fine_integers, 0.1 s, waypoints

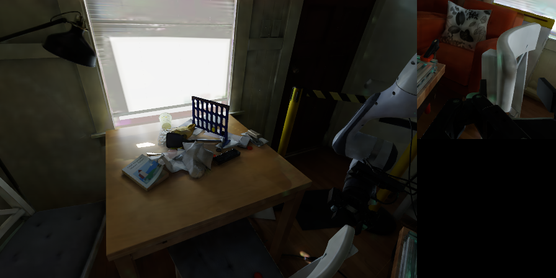R 261 15 142, -7 98 -17, 97 11 22, 63. Camera 297 581 662, 59 -62 -52, -72 -69 2
26050,1494,14227,-11361,-15419,-12257,6254

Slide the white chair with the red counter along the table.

25643,2979,13803,-11334,-15442,-12265,6176
